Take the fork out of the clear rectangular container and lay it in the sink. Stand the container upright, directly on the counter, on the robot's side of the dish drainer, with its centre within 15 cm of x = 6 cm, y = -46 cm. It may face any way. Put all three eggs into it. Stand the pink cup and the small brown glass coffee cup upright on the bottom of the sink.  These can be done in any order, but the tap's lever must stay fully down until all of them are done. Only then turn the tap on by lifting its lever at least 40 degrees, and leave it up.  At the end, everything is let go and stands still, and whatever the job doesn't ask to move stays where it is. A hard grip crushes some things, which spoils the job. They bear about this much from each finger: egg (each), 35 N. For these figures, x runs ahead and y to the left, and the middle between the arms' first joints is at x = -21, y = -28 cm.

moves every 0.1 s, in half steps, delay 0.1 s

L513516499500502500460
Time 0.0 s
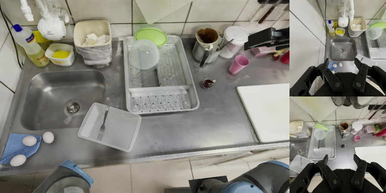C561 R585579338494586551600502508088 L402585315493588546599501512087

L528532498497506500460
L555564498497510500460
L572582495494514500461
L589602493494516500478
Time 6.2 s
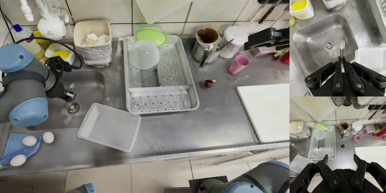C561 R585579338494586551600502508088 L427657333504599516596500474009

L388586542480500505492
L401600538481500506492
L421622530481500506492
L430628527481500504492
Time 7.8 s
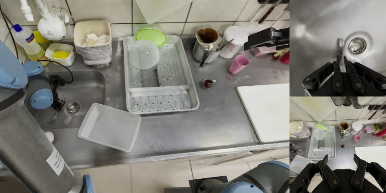C561 R585579338494586551600502508088 L393714346496599490596501473021

hold
hold
hold
R483514491497502500460 L500478497500506500500
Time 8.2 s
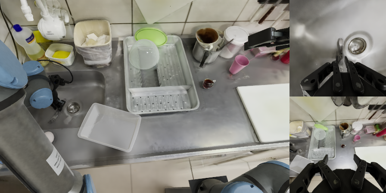C561 R585579338494586551600502508088 L393714346497599489596500473024

R465526483494504503460 L500456494499512499500
R430554467489506505460 L500408489496526498500
R409568456484508507469 L498380486496534498500
R390584444481510506484 L497354470496544498532
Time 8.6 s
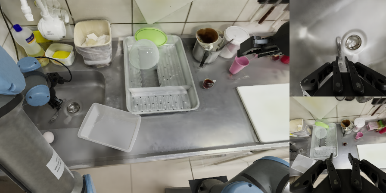C561 R578585335494588547600504505051 L393705344497599488593499464024

R387586444480512505493 L500354453496548498532
R386590442480512508500 L503368421493550498531
R384590444480512508500 L505386400493550498518
R385590441480512508500 L508408377493548498505
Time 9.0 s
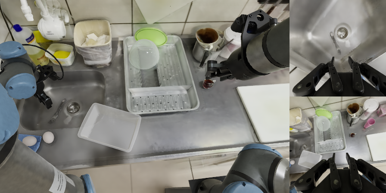C561 R557601325493593537600509497040 L393680335494599486579496438054

R382588441480510505500 L509416369493546498500
R383590442479510506500 L509424363493544498500
R382590444479510506500 L507426362493544498500
R384592444480512508500 L496444358493546498500
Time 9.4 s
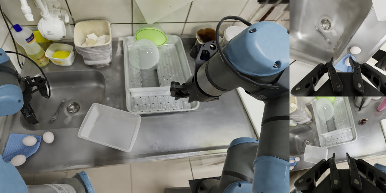C561 R539615315491596527599511491040 L394667314491598484560492421056

R384592444481512506500 L484460357493548498500
R391600448481512506500 L469486373494544497500
R394604454480510505500 L463502393496536498500
R415602467481510506500 L467514427496524498500
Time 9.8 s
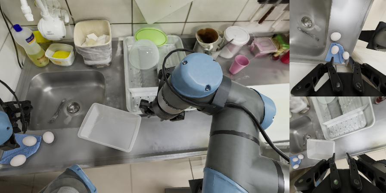C561 R518631306488598515597514481040 L392659289488598483535488407056

R431594476483510505500 L475512450497516500500
R459570489489508505500 L488506478499508499500
R472552493491504503500 L495502489
R489524500
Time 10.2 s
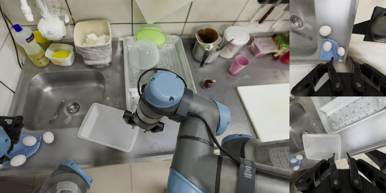C561 R504649301485599505595516474040 L387661279487598483523486404056

R494512500
hold
hold
R499520501
R497540503
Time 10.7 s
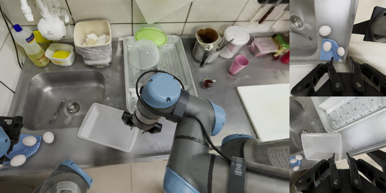C561 R503651300485599504595516473040 L387661278487598483523486404056

R493568504
R491578505
R490580504
R491570503
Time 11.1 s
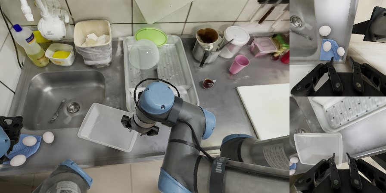C561 R502663301485599504595516473040 L387661278487598483523486404056

R493554501
R496542501
R497522500
R500510500
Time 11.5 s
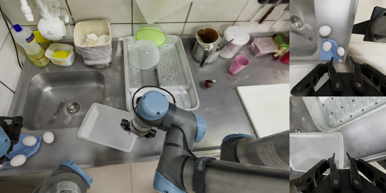C561 R500672302485599504595516473040 L387661278487598483523486404056

R500500500500502500460
R500500500500502500460
R500500500500500500461
R500500500500500500476
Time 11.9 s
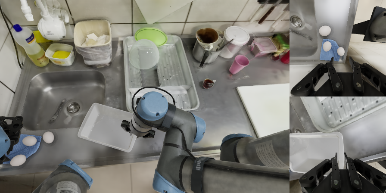C561 R500673302485599504595516473023 L387661278487598483523486404056

R500500500500500500478
R500500500500500500478
R496500487500500500478
R492498474
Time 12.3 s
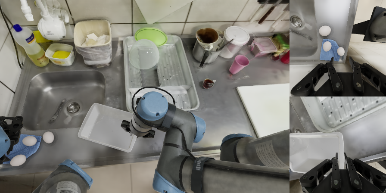C561 R500673302485599504595516473022 L387661278487598483523486404056

R493490463
R497480465
R508448473
R519424482
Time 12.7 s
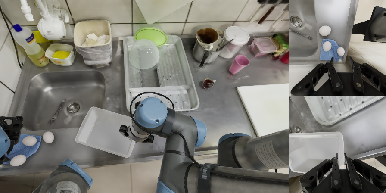C561 R500670296485599504595515473022 L387661278487598483523486404056

R523408489
R522414491
R514434495
R510452496
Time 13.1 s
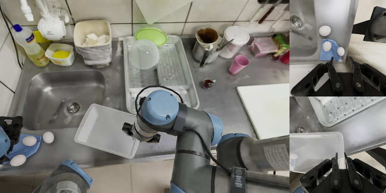C561 R504656293485599504595515473022 L387661278487598483523486404056

R504478499
R501488499
hold
hold
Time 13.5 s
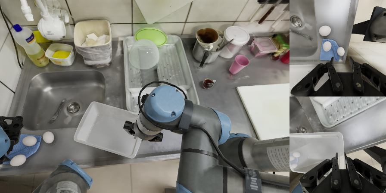C561 R505652293485599504595516473022 L387661278487598483523486404056

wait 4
R521498505500492500490
R542496510500486500490
R587494520500474500490
R614492525500466500490
R639492532500460500490
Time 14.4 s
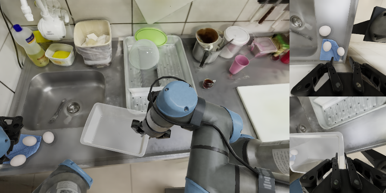C561 R514650295484599503597516483022 L387661278487598483523486404056

R640496533500458500490
R619524531500466500490
R593550526500472500490
R549580517499486499490
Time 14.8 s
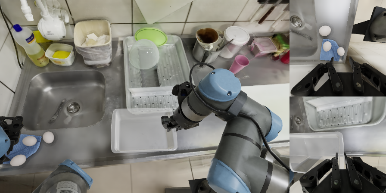C561 R537651301484599499598516507022 L387661278487598483523486404056

R522592512499494499490
R501584507
R503566506
R501546504
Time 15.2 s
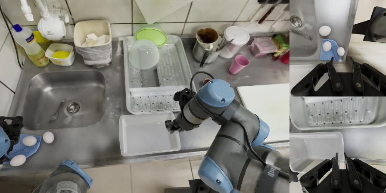C561 R541666303484599498598516511022 L387661278487598483523486404056

R503542503
R501524501500500500518
R503512500500500500518
R501502499500500500518
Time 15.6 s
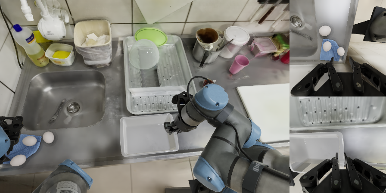C561 R541672304484599498598516511025 L387661278487598483523486404056

R501502499500500500511
hold
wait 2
R506478500 L500506497503492503500
R508454500 L500512494507486504500
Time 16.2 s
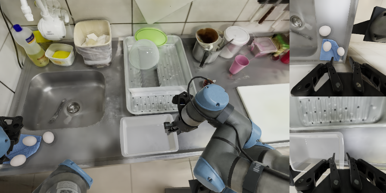C561 R541672304484599498598516511040 L387661278487598483523486404056

R517408506 L500526489518468508500
R524382511 L500534486524458508500
R551384540501500499540 L495560483520464506500
R571410565500498497540 L491578484510482505500
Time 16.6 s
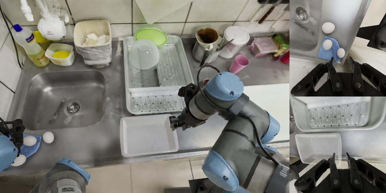C561 R545656305485599498598516511040 L387666276485598491542498409056

R596452597500500494540 L489582488
R603474607500500494535 L490572493
R609490614500500494523 L492554497
R609488614502500496510 L493546496
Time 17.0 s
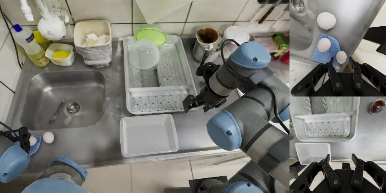C561 R561647322488599498599512511082 L385679274484598492546501411056

R609488614502500496500 L497524497
R611488615502500496500 L499510499
R609488617500500494500 L500498500500500500484
R611490615 L500500500499500499484
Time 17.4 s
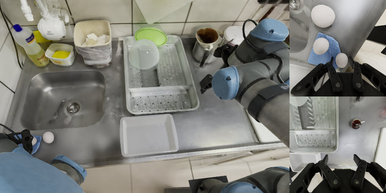C561 R581645342490600499599510511087 L385684274484598492546500411056

R609490614500500494500 L499498501500500500484
R611490613
R609490614500500494500
R609490614500500494500
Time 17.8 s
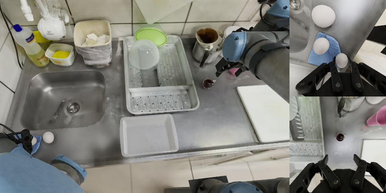C561 R598643360493600499599507511087 L385683274484598492546500411041

R609492614500500494500
R611496613500500494500
R611506613
R610512611500500494500
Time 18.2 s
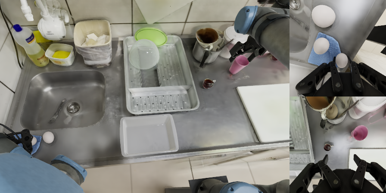C561 R621642383497600500599503511087 L385683274484598492546500411041

R596518597
R584520583500500494500
R559518557
R544514541
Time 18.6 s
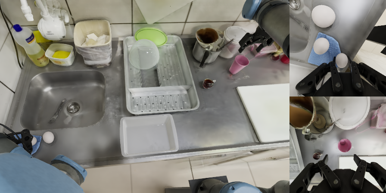C561 R636644399499600500599501511087 L385683274484598492546500411041

R519506518
R508502509
hold
hold
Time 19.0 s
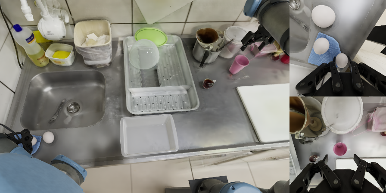C561 R641646404500600500599500511087 L385683274484598492546500411041

hold
L500482500
L500464500
L499426501
L499404501
L497396503
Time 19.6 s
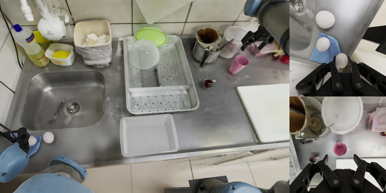C561 R641646404500600500599500511087 L385676274485599492546500411041

L497408503
L499434501
L497450500
L497476500
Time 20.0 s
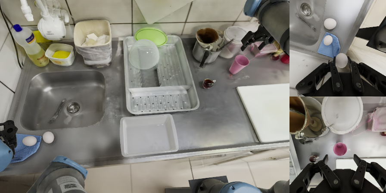C561 R641646404500600500599500511087 L385661274485599492546500411041

L497488500
hold
hold
L517496512500498500500
L535496522
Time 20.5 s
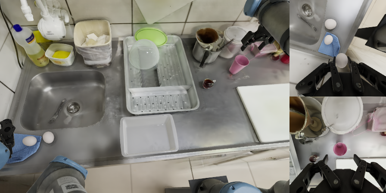C561 R641646404500600500599500511087 L385659274485599492546500411041

L571494543500494500500
L594494554500494500500
L619494566500492500500
L627494565500492500500
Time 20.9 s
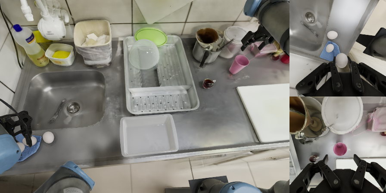C561 R641646404500600500599500511087 L398658282485599492549500413041

L634496561499490501500
L635494557499490501500
L637496550500490500500
L639496546500492500500
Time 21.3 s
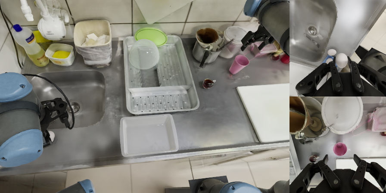C561 R641646404500600500599500511087 L419658291485598490553500415041

L642498537500492500500
L645498535500492500500
L646498525500490500500
L648498520500490500500
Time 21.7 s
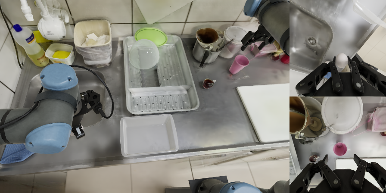C561 R641646404500600500599500511087 L448657299486598489558500419041

L648500512500490500500
L647500508503490500500
L646502501500490500500
L644500496500492500500
